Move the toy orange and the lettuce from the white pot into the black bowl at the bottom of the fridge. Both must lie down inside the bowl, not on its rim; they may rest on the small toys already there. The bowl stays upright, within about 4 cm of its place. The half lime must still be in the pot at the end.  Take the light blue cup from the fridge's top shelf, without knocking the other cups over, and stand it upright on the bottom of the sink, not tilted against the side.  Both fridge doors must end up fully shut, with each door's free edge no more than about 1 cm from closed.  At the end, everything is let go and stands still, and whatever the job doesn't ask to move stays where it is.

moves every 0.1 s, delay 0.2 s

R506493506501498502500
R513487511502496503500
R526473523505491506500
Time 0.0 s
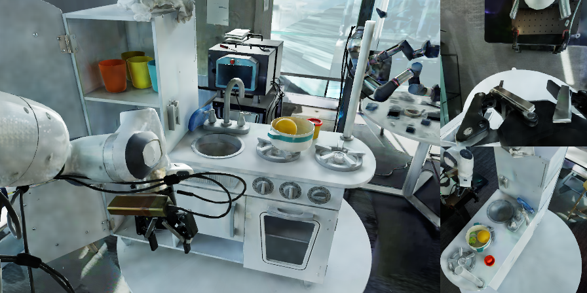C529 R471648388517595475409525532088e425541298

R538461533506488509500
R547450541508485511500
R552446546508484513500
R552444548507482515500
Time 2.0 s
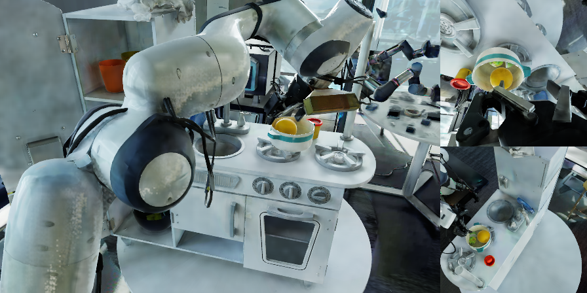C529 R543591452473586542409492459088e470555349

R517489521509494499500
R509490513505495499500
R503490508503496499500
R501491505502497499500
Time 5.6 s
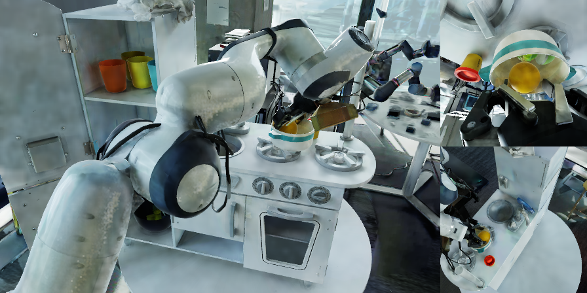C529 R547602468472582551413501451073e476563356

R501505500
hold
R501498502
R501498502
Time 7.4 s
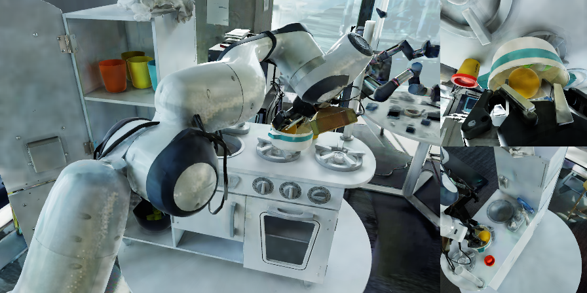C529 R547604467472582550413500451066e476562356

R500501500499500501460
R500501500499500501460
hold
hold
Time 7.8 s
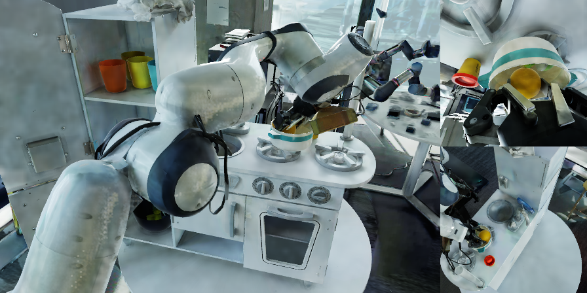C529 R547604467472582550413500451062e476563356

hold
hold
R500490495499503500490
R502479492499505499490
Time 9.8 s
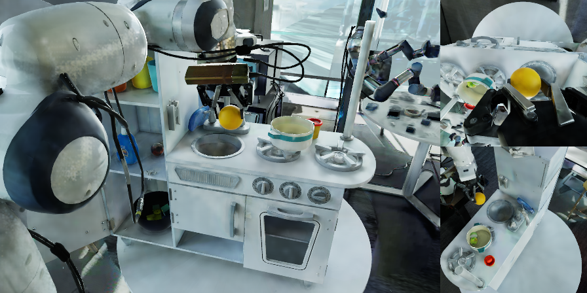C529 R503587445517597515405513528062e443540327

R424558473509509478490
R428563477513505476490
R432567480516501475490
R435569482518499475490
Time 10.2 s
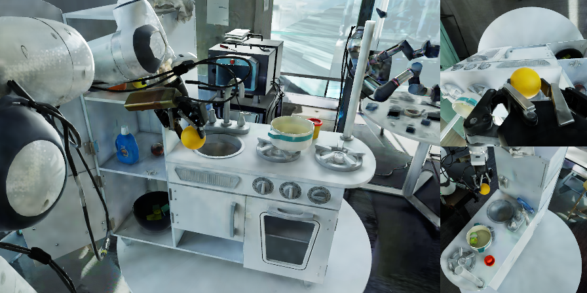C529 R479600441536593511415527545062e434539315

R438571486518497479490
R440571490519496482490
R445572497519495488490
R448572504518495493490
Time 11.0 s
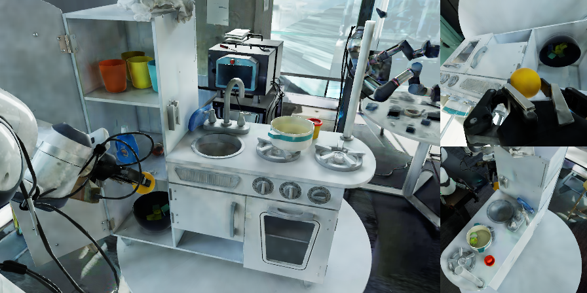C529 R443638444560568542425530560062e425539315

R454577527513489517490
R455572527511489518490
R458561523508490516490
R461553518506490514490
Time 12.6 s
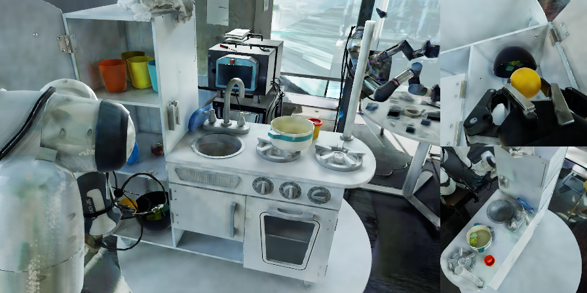C529 R423674462534565568415490552062e442548352

R501496498
R502495500
R502496500
R502498500
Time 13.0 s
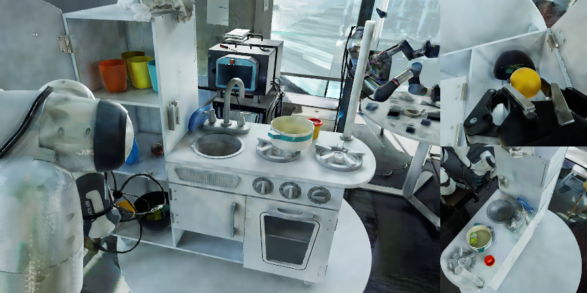C529 R421676460533566568414491550062e441547351

hold
hold
R501502500
R501502500
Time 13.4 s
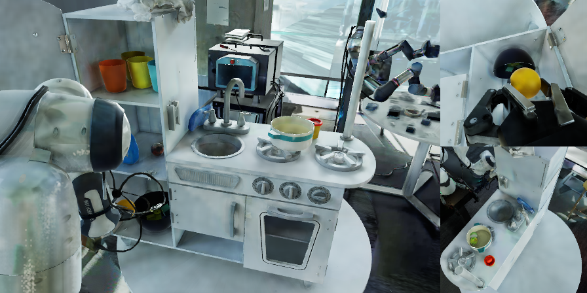C529 R422674460533565568414491550062e441547350

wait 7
R504507509
R509512518
R516521534
R520529548
R523535557
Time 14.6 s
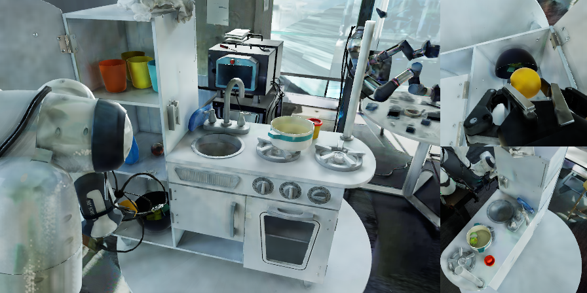C529 R424675461533566568414492550062e442548352

R525540561
R522541560500499499490
R520540557
R514537548
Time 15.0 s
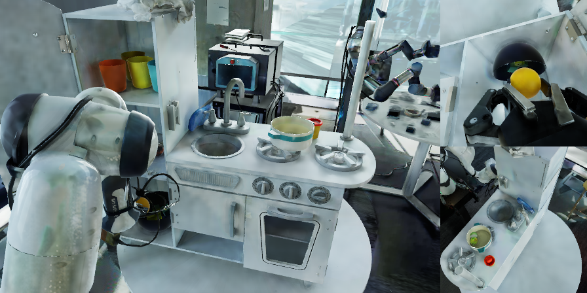C529 R431683473533566568414491550062e449555362

R510534541
R506526532
R503520526
R502511520
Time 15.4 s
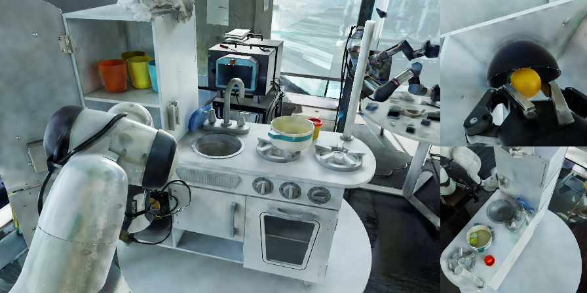C529 R437693484532566567414491550062e455566372

R501505515
R501502512
R501502509
R502502509502500498514
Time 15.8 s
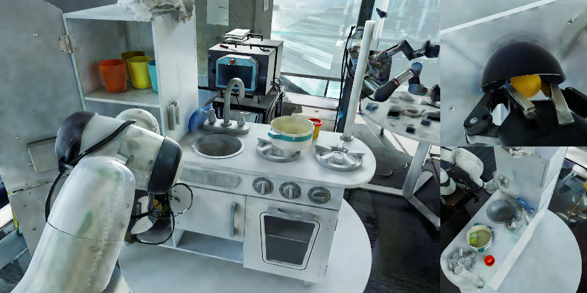C529 R437696487532566568414491550062e456570376

R502502509502500498512
R501502508501500499512
R500502505501500500505
R500501503
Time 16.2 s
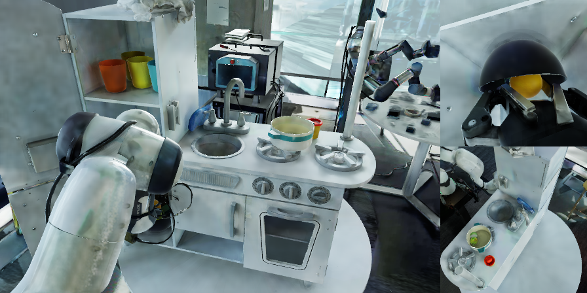C529 R437696489533565568413491549071e456571376

hold
hold
hold
hold
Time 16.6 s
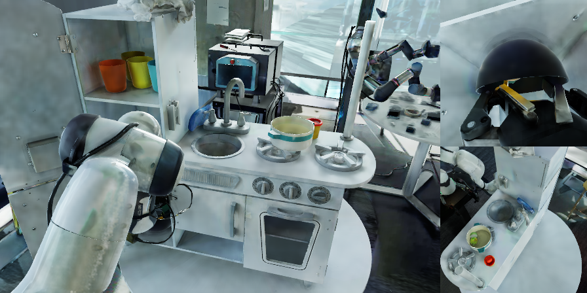C529 R437697490533565569413491549073e457572377

hold
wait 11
R501499499
R501499499
R501499499
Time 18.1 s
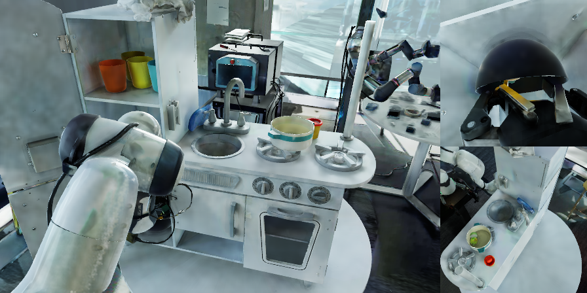C529 R437697490533565569413491549073e457572377

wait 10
R497491493
R494482487
R488472473
R483464461
R480455446499502500507
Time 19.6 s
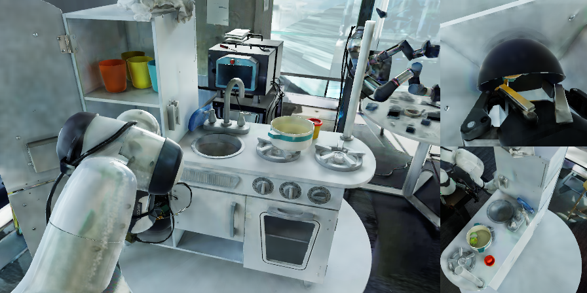C529 R436695488532564569413491549073e456569375

R479448435500504500507
R487436433503507502505
R497426435505509503500
R508418440507511505500
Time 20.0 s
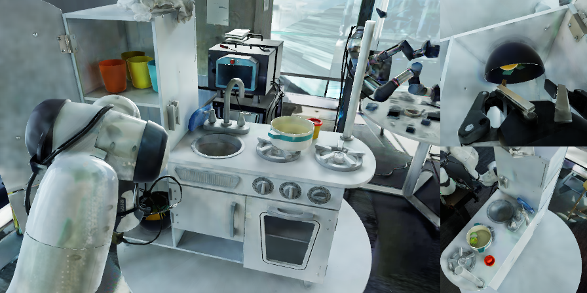C529 R429684476532565569414489549080e450558364

R514413444509513505500
R516410448510514506500
R514408451511514506500
R514406457512515509500
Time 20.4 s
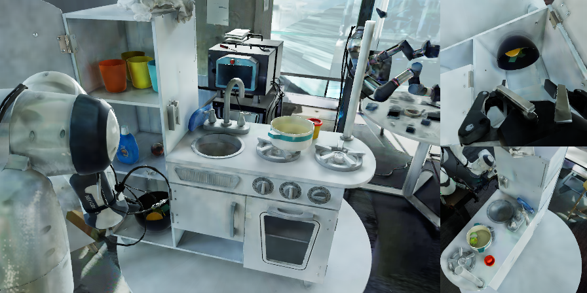C529 R428663460534563570420481556080e437543340

R515404462513515510500
R515402471514515513500
R513402477514514515500
R513404487514514519500
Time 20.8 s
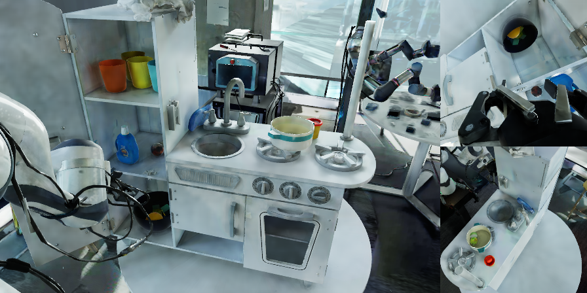C529 R433637449540560570433467567080e421540311

R513407495513514522500
R515412504512515524500
R516415511512515525500
R515415518511515526500
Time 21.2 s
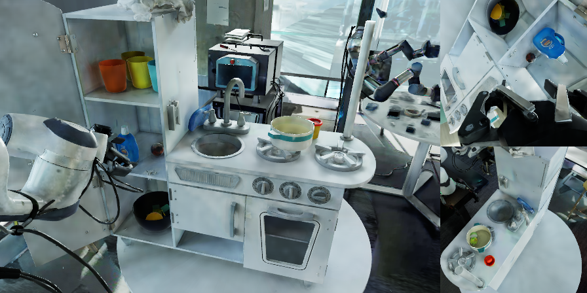C529 R438612445541556572451447569080e418544290

R516415522511515527500
R514421525509513526500
R513427526508512524500
R510445532505510521500
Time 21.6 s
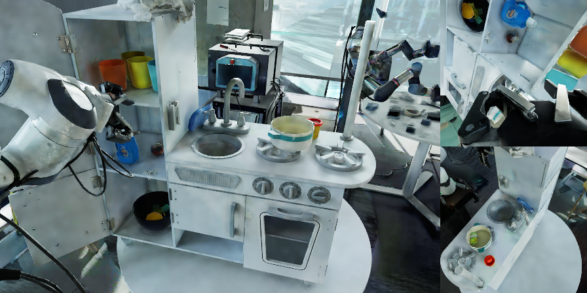C529 R445583447539555574483425564080e423546283

R507461538503509519500
R503478538501507516500
R502489536499505512500
R501494528499503508500
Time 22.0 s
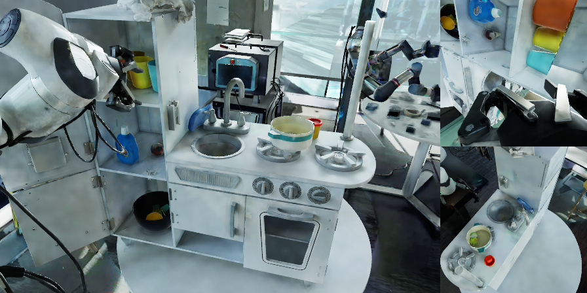C529 R450566450537555575503419558080e425545285

R500496521498501506500
R499496516498500504500
R499496513498500503500
R499496511498500503500
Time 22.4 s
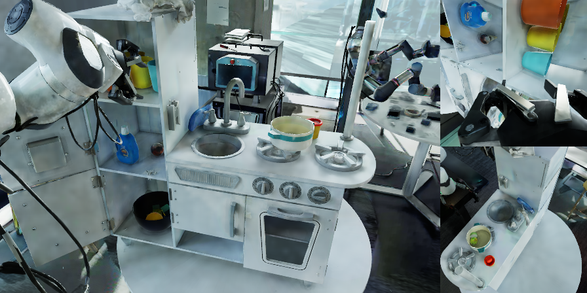C529 R450564456536557574512419557080e427542291

R499496511498500503500
R498496511
R498497509
R498499506
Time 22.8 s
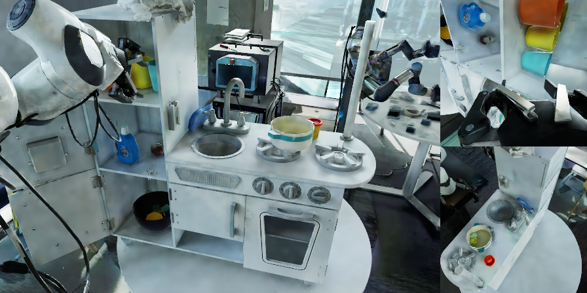C529 R451564457535558573515419557080e427542293

R497500502
R498500499
R498500497
R499500497
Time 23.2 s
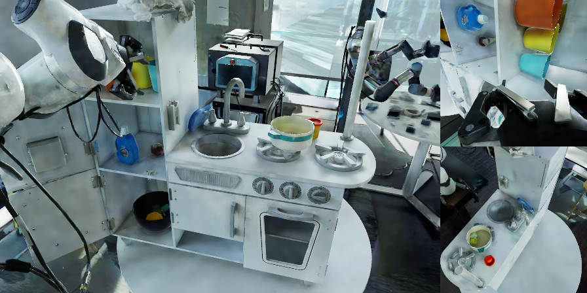C529 R450563460534559573515420558080e428541296

R500500497
R501500496
R501500496
R501500497
R501500497
R501501497
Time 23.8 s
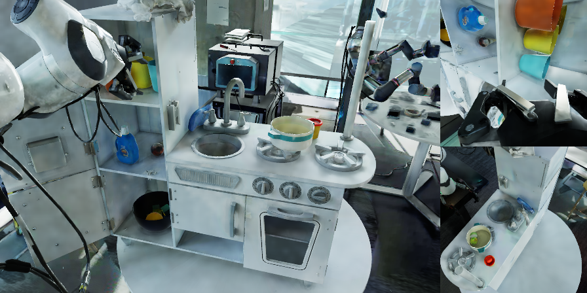C529 R450563460534559573514420558080e428541296

R501502498
R501502498
R501503499
R501502499
hold
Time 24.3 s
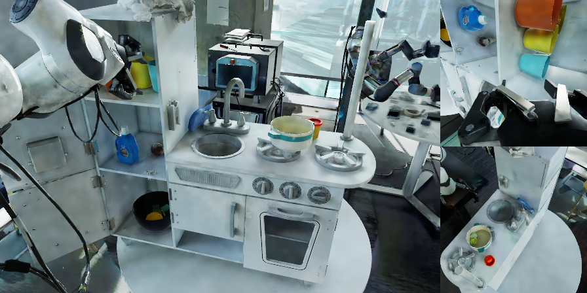C529 R450563459534559573514420558080e428541295

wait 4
R503501510
R506502519
R509504530
R512504540
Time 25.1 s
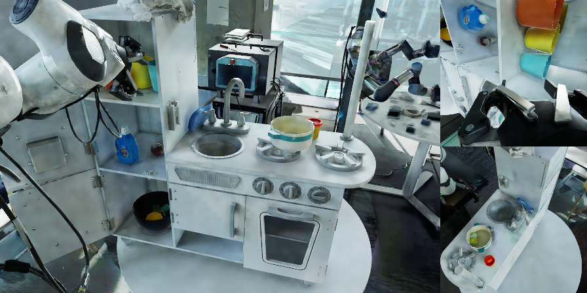C529 R450564459534560573515420558080e428541295

R513503547
R513501550
R512500549
R511499547
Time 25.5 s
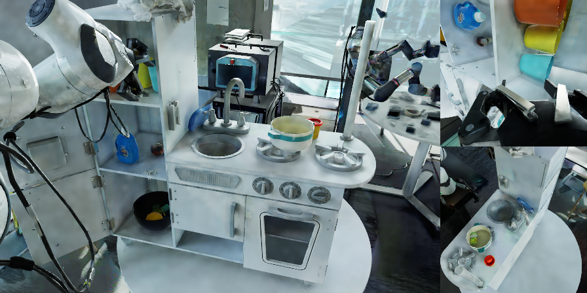C529 R453566465533560573516421559080e429540302

R509497539
R507496531
R504495523
R502494517
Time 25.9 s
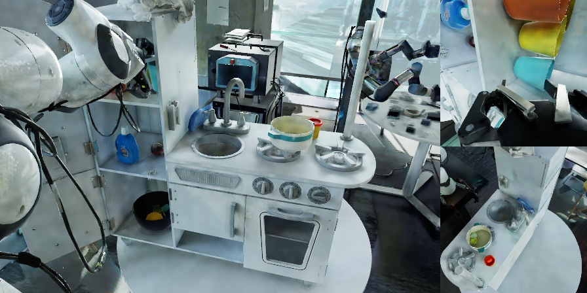C529 R456568474533561572516421559080e431539311

R501494513502501498481
R501494512502501498481
R502495511502501498468
R502497510502501499477
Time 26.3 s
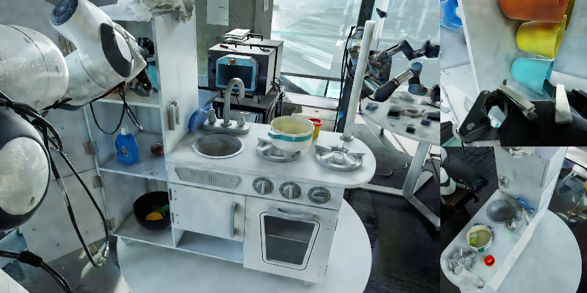C529 R457568477532561572515421559077e432539313

R501499508501501500471
R501500506501501500480
R500501503500501500473
R500502501500500500483
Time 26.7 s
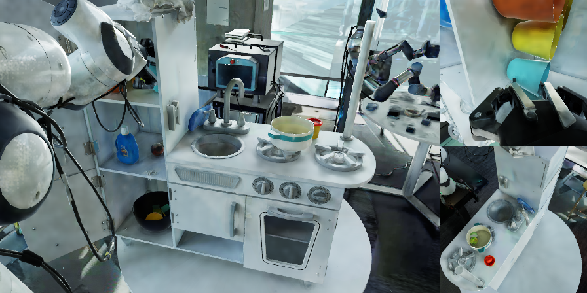C529 R457567479534559573514420558037e432539315

R500502499500500500474
R500501499500500500480
R500501498500500500487
R500500497500500500495
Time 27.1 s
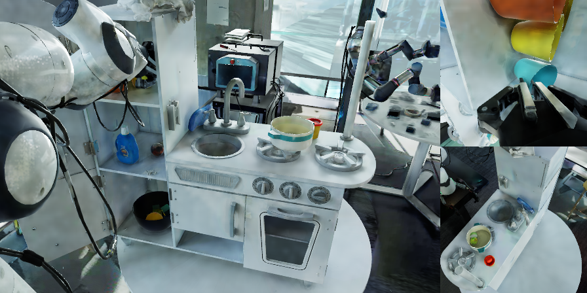C529 R457568480534559573514420558010e432539317

R501500497500500500495
R500500497500500500495
R500500497
R500500497
R500500497
R500500497
R500500497
R500500497
R500500497
R500500497
R501501497
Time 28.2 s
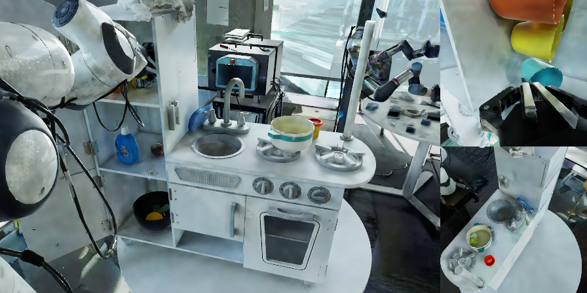C529 R457568480534559573515420558005e432539317

R501502498
R501502498
R501502498
R501502498
R501501499
hold
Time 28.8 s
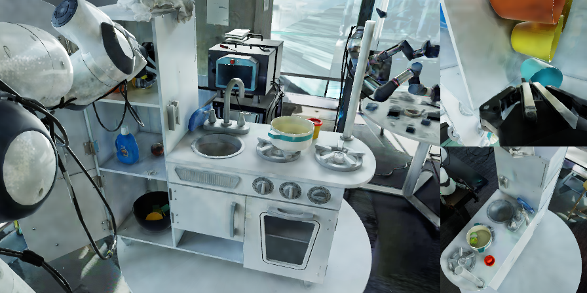C529 R457567480534559573514420558005e432539316

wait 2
R497499490
R494497480
R489495467
R484493457
R478491447
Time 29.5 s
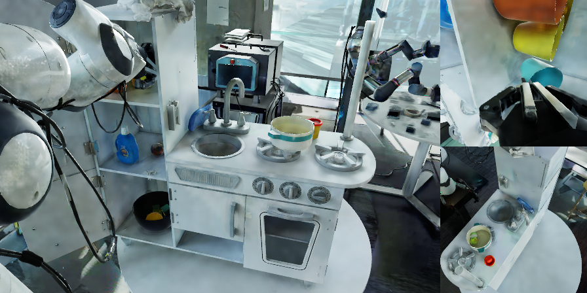C529 R456567478534559573514420558005e431539314

R472491440
R466493434494496498495
R462495430490492497495
R462499429485488496495
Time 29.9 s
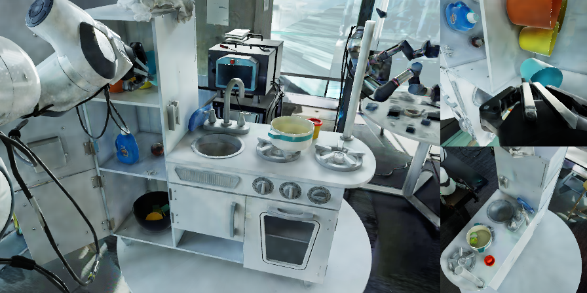C529 R451564465535558573515419557005e428540301

R464501431482486495495
R477506441480485496495
R488510451479485497495
R509518465478485498495
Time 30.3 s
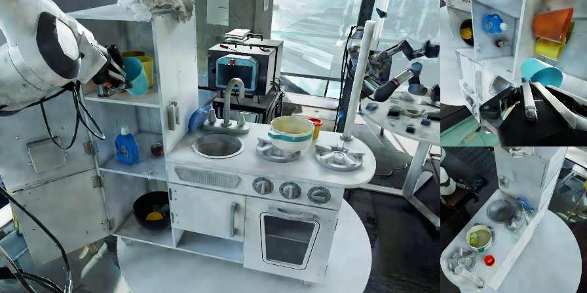C529 R442563444531567568506428569005e428545285

R524523476477485499495
R542530484473484500495
R554534488470483501495
R562534500470482501495
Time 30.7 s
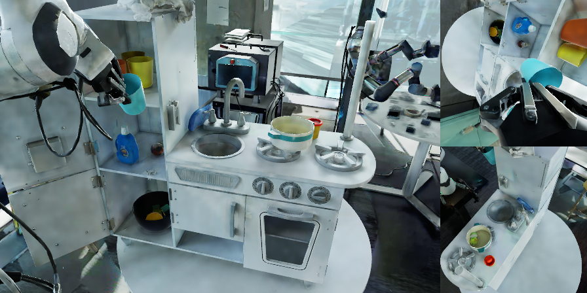C529 R447569431524580555495445583005e433547279

R566534511471481501495
R565533529476480500495
R563531543480479500495
R558528558486479500495
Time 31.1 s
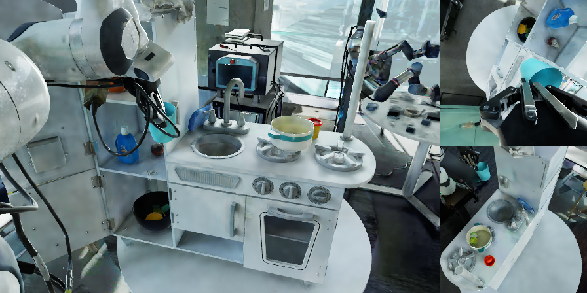C529 R468582426516593534481470593005e439544287

R555525568490479499495
R552522575494480499495
R551520580497481498495
R543522574498484498495
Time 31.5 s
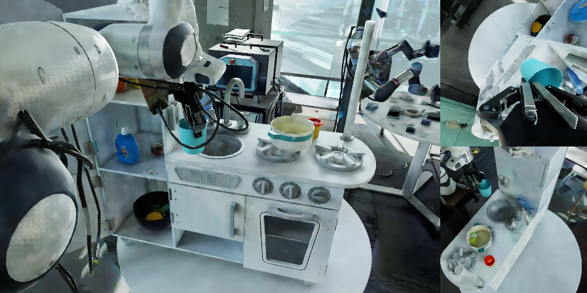C529 R487593437509597523463482591005e443540307

R536524567499487498495
R525530555499491498495
R517534545499494498495
R510529533500496498495
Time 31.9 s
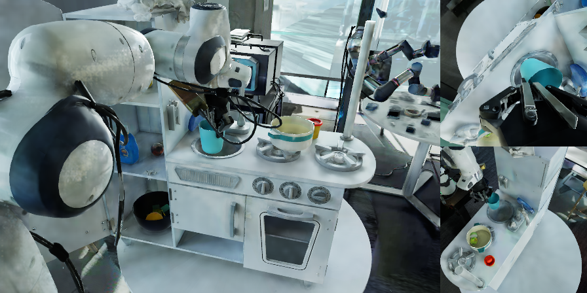C529 R500602453506597523450483585005e445540328

R506523525500497498495
R503516518
R502513514
R500513512
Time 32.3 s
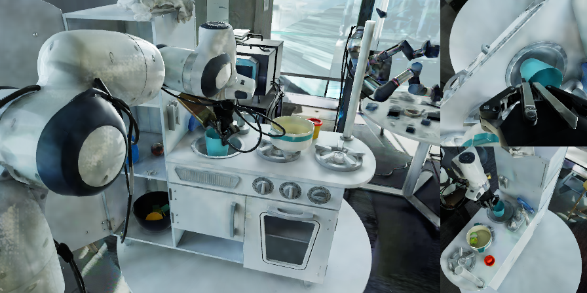C529 R503612460506597522448485584005e446543338

R500515510
R499514509
R499513509
R498509509
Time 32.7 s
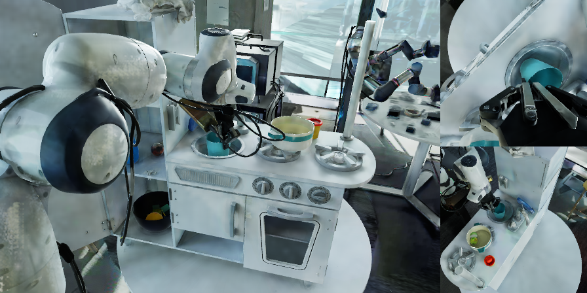C529 R503616461507597522447485584005e446543339

R498505509
R498504508
R498504508
R498504508
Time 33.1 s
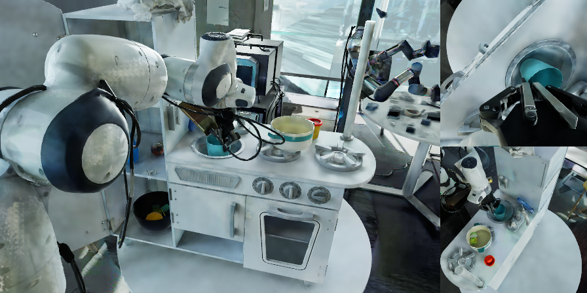C529 R504618461507597522447485584005e446543340

R498504508
R498504507
R498503506
R499502504
R500502503
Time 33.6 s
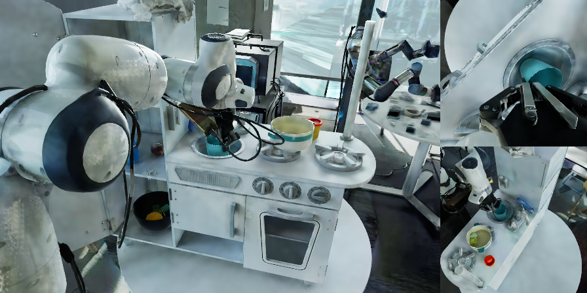C529 R503618463507597523446484583005e446543340

R500502503
R500502503
R500501502
hold
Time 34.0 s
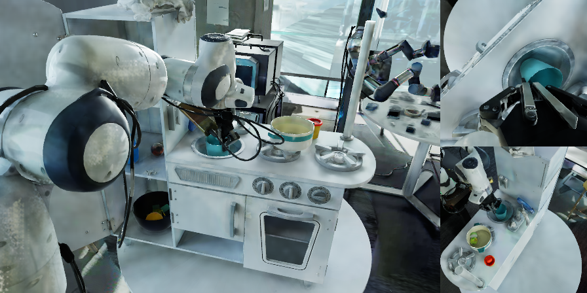C529 R503618463507597523446484583005e446543340

hold
hold
hold
R501501499499500500520
R501501499499500500520
